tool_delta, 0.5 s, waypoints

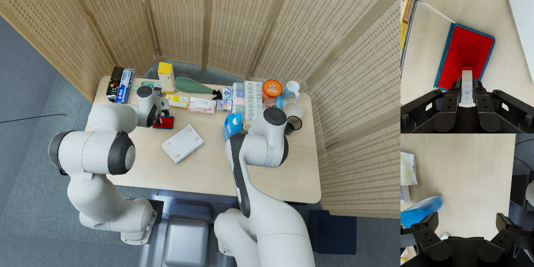R 232 864 240, 1 100 -3, -11 -3 -99, 85. L -230 1101 471, 0 100 0, 26 0 -97, 15. Camera 1156, 2 94 34, 100 -2 0

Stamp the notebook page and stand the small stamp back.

L516522474500500500486
